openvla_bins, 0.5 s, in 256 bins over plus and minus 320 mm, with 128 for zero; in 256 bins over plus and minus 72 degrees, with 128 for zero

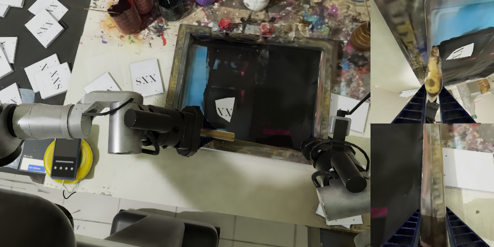R 370 35 840, 15 -44 88, 99 13 -10, 39. L 71 26 802, 64 9 76, 15 -99 -1, 21. Camera 875, -7 -20 -98

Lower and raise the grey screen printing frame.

128 128 128 128 128 128 84 105 150 113 160 158 158 0
